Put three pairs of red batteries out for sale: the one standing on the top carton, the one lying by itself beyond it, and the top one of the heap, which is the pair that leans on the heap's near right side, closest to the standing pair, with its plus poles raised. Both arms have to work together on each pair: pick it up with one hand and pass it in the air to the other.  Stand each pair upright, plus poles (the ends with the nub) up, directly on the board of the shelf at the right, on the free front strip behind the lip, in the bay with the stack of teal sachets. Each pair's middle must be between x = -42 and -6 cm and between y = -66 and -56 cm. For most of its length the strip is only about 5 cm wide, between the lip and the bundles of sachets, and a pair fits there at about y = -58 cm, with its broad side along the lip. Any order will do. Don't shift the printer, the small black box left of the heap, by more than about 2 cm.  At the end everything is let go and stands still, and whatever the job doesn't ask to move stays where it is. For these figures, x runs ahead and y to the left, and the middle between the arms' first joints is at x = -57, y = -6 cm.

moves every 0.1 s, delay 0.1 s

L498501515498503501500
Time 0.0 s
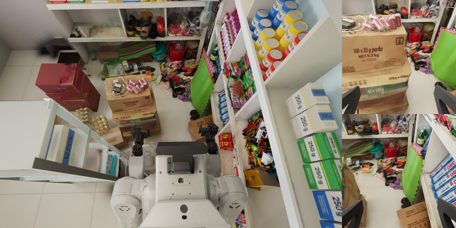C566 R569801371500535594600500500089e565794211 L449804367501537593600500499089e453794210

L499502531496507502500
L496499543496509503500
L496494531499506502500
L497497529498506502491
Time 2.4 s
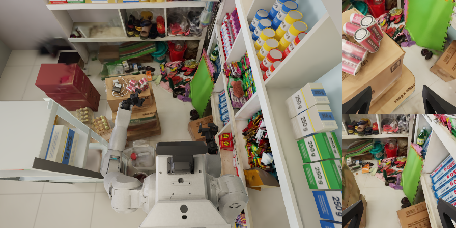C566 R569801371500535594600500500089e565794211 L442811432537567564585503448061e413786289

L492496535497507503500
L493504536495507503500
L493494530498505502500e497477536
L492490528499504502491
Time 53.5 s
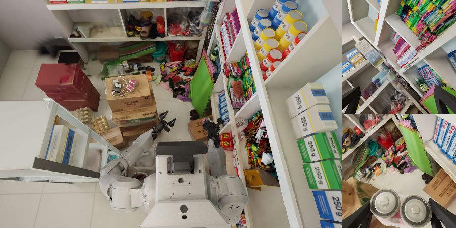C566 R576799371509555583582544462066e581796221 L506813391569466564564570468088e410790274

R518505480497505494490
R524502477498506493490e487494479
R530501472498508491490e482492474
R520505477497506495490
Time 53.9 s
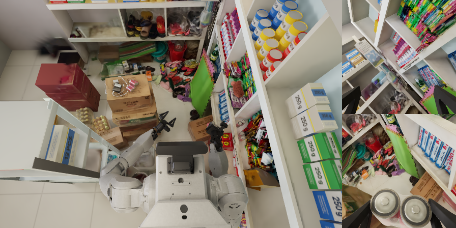C566 R587799363522555581582534454066e579793214 L506813391569465564564570468088e411790274

R514506479497505496490 Le496497505
R523502477497507493490 Le495496506
R531501472497508491490e483491478
R521504478497505494490e478493483 L496499504
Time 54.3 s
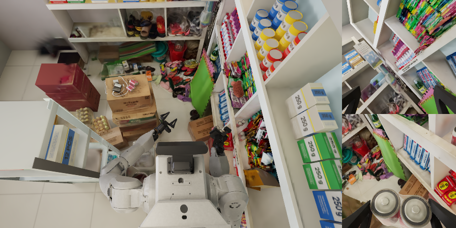C566 R595800355532555577581526447066e575791206 L508813389570465562564569467088e410790275

R517505478498506495490 L495500503
R519504476498506494490
R529501471497508491490
R522503477497506494490e484493486 L501501499
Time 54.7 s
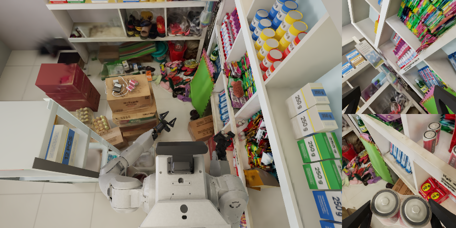C566 R603801347543554572578519440066e570788200 L506812390569465563564570468088e410789275

R519503479497505494490e480494488
R522502476498507494490
R526502473497508492490
R522503477497506493490 Le497497505
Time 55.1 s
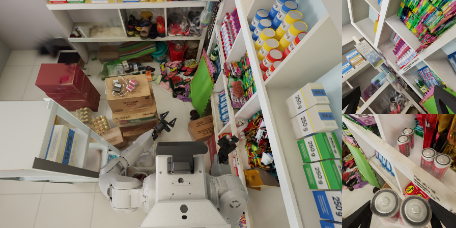C566 R611802338552552567574511434066e566785195 L506812390569465563564570468088e410789276

R517502482497505495490e490494491 Le496497505
R515500485498504495490e488495494
R515501484498505495490 L499499502
R512501486499503496490
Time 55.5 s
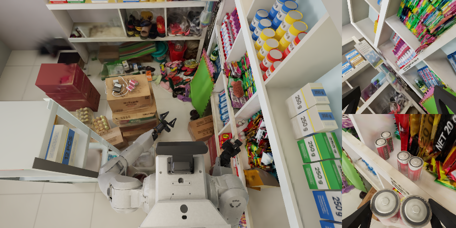C566 R617802333559550563570506429066e564782192 L506812390569465563564570468088e409789276

R511501488499503497490 L501501499
R511501490498503497490
R508501492498502497490
R509500492499502497490e494498498
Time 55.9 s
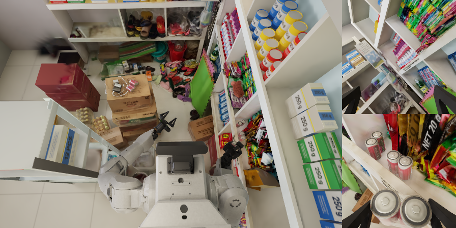C566 R620802330561550561569503428066e563781190 L507812390569465563564570468088e409789277

R509501491499502497490e492498498
R508502491499503497490
R505502494499502498490 Le496497505
R504501496 Le496497505
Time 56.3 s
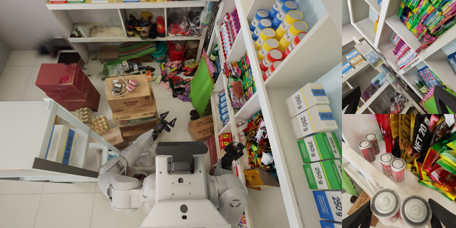C566 R622802328564548560568502426066e561781189 L507812390569465563565569468088e409788277

R503501497
R503501497 L499498502
R503501497 L500500499
R502501498 L501501498
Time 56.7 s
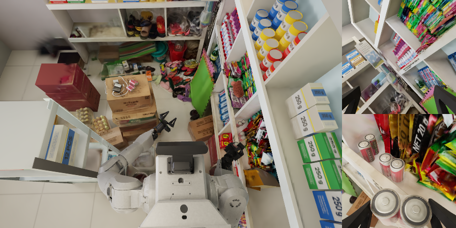C566 R622802328564548560568501426066e561780189 L507812390569465563564569468088e408788278

R501500498
hold
hold
hold
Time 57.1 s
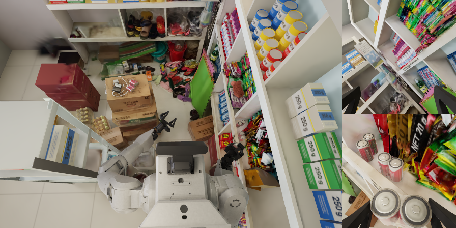C566 R622802327565548559567501426066e560781190 L507812390569465563564570468088e408788278

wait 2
R514499496499508500490
R528498492499516500490
R532498493500519500490
R525499499501516501490
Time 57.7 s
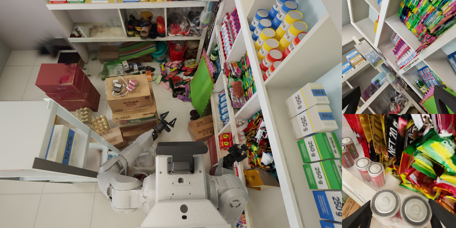C566 R633801323575547545553497415066e556784195 L507812390569465563564570468088e408788278

R519501499500513502490e479517533
R515502499500510501490e481513528
R508505500500506501490
R504509501500503501490
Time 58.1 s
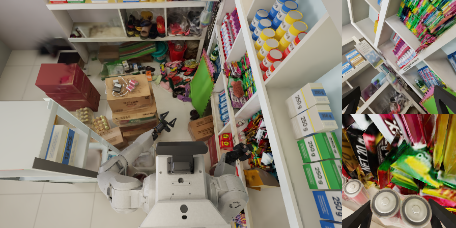C566 R639802322581548534540498408066e550789204 L507812390569465563564570468088e408788278

R503514501
R501518500
R500519501e496500501
R499517501e496500501
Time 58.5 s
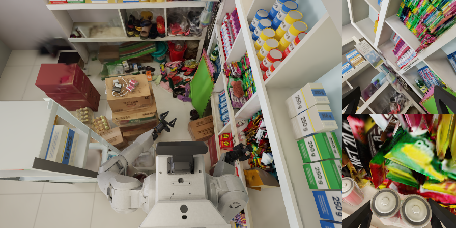C566 R640808322581548533538498408066e549790206 L507812390569465563564570468088e408788278

R498515501
R499512501
R499509501
R499509501
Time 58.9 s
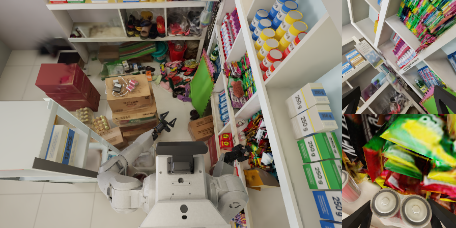C566 R640812322581548532538498407066e548790206 L507812390569465563564570468088e408788278

R499508502
R499508501
R499508501
R499506501
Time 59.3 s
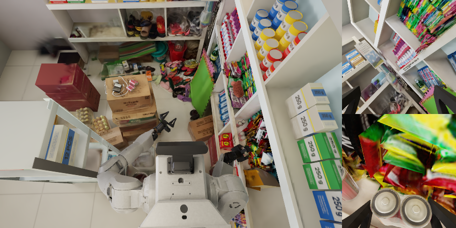C566 R640815322581548532538498407066e548790206 L507812390569465563564570468088e408788278

R499503502e505500498
R499502502
R499502501
R499502501
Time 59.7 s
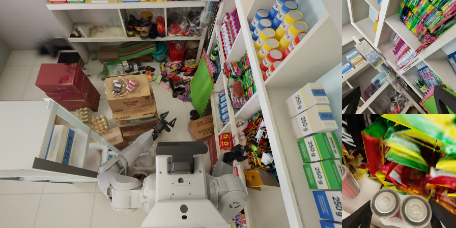C566 R640815322581548533538498408066e549790206 L507812390569465563564570468088e408788278

R499503501
R499502500
hold
R499501500500500500515
R500501500500500500515
R500501500500500500512
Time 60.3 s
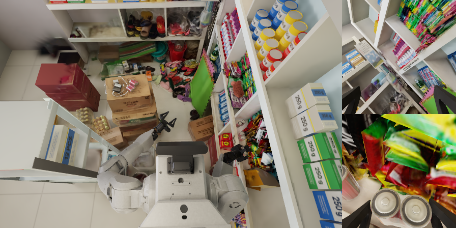C566 R640815322581548533538498408077e549790205 L507812390569465563564570468088e408788278

hold
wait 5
R491493497
R483487494
R480482494500497500500
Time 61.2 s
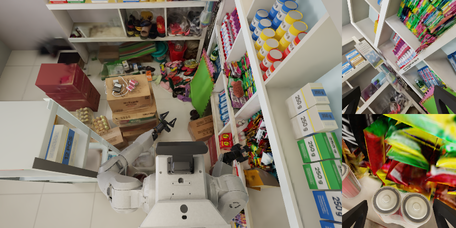C566 R637813322581548533539499408078e548788203 L507812390569465563564570468088e408788278

R481483495500494500500
R485484499499488500500
R487484502499484500500
R488483504500481499500
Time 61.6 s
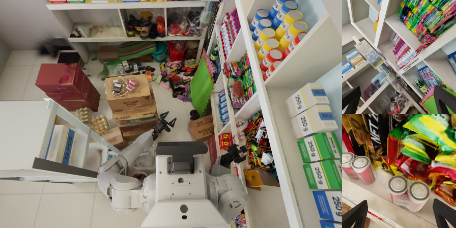C566 R629807322575549545552499414078e550783195 L507812390569465563564570468088e408788278

R488484504500481499500e538480467
R488485504499481499500
R487484506499481499500
R492489504499489499500
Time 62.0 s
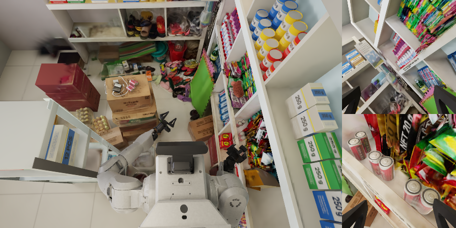C566 R624802324561548563572499431078e562777185 L507812390569465563564570468088e408788278

R498495500499496499500
hold
hold
hold
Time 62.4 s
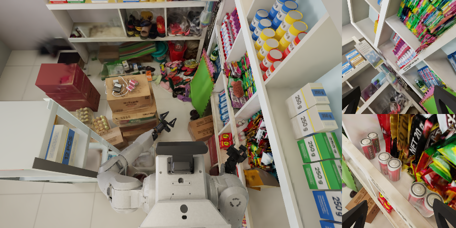C566 R624800324559548565575498434078e566775182 L507812390569465563564570468088e408788278

hold
hold
hold
hold
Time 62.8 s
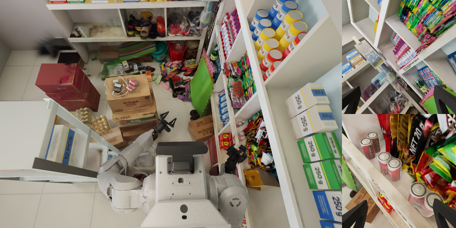C566 R624800324559548565575498434078e566775182 L507812390569465563564570468088e408788278

hold
hold
hold
hold
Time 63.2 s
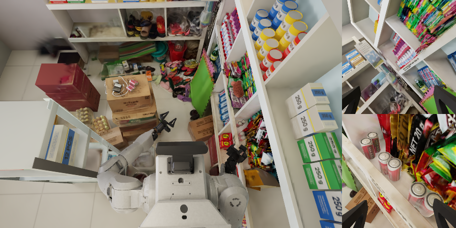C566 R624800324559548565575498434078e566775182 L507812390569465563564570468088e408788278

hold
hold
hold
hold
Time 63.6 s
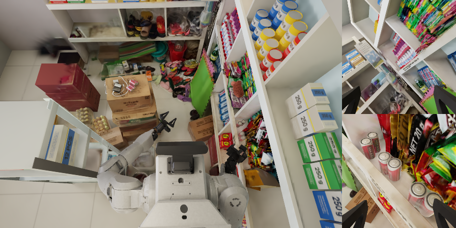C566 R624800324559548565575498434078e566775182 L507812390569465563564570468088e408788278

done
